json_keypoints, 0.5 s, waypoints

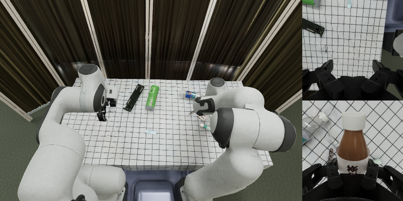R 468 -369 131, 8 -18 -98, -79 -62 5, 53. L 331 257 320, 0 1 -100, -100 -2 0, 85. Camera -107 29 1114, 55 -1 -84, 1 -100 2
{"right": {"points": [458.2, -347.9, 248.6, 496.5, -346.7, 129.2, 439.3, -391.8, 132.7]}, "left": {"points": [331.1, 256.3, 440.3, 279.0, 256.0, 320.1, 383.9, 258.4, 320.4]}}

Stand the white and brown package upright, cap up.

{"right": {"points": [445.2, -269.3, 257.8, 482.5, -312.5, 150.9, 452.6, -325.9, 151.0]}}
